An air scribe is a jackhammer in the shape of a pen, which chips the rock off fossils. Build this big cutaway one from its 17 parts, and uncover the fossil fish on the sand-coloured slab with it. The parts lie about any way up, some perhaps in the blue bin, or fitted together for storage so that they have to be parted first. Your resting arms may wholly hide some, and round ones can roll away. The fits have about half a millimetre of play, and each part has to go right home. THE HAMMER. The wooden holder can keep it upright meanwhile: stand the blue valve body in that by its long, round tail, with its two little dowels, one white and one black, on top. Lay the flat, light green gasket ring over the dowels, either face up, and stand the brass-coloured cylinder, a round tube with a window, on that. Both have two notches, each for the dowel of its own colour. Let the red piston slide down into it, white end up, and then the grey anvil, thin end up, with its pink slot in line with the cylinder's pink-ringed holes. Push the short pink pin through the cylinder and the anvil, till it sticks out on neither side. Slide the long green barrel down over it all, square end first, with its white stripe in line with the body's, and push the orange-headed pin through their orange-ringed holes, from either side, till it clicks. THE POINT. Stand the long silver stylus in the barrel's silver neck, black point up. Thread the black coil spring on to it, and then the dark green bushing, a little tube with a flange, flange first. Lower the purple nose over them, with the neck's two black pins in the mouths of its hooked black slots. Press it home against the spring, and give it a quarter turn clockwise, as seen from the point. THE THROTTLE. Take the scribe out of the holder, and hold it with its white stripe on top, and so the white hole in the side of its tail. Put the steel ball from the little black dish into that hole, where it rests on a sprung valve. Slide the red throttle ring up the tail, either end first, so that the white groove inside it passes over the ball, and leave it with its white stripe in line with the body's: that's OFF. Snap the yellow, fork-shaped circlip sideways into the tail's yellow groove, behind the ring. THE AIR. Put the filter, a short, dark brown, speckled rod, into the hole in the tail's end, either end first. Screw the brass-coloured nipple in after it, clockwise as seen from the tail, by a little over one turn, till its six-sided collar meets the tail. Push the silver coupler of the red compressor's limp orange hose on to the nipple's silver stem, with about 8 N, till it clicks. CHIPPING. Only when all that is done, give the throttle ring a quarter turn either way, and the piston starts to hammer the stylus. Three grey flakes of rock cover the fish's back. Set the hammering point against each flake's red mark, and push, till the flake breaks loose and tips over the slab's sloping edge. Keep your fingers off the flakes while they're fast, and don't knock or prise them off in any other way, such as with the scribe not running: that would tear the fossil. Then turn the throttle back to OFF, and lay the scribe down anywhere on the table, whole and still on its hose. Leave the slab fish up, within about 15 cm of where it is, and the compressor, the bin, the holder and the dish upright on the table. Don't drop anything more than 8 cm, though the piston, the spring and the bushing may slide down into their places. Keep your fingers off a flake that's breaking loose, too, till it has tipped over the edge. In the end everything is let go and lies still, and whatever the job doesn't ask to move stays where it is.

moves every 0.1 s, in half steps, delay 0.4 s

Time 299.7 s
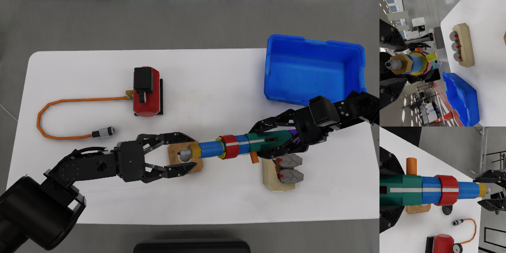C575 R535664281422561484480500598046e591570237 L496646273592535519490473596046e384621193

L388482469499494514500
L390490473497494518500
L396498475495496520500
L391512483491494523500
L383526486488492527500
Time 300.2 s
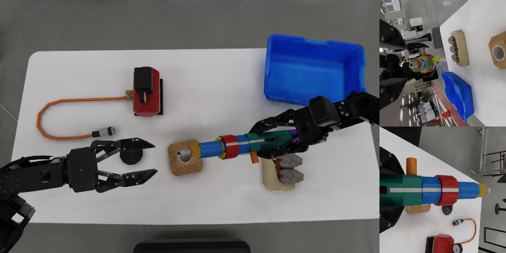C575 R535664281422561484480500598046e591570237 L475639269590538521489473596046e373603184

L388540501486490529500e519410509
L399546515484490529500e513454513
L421558525484492525500
L438562534485494521500
L456566539487494517500
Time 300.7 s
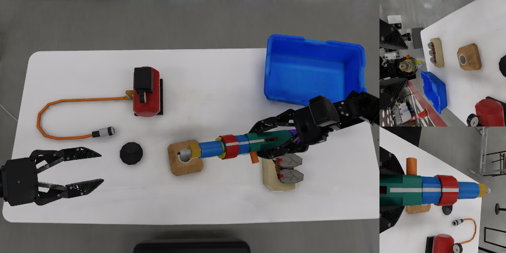C575 R535664281422561484480500598046e591570237 L447640264580555523489477597046e369564182

L465568542489494515500
L475568542491496513500
L481570541491498513500
L485582547489498511500
L481596553489498511500
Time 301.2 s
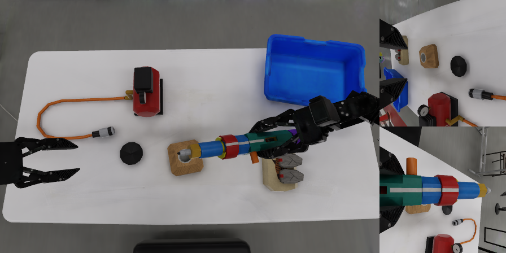C575 R535664281422561484480500598046e591570237 L429655272565573519485487598046e370566189

L484608557489498511500
L486610559489498509500
L490604557490498507500
L491600553492498507500
L497578540494498504500
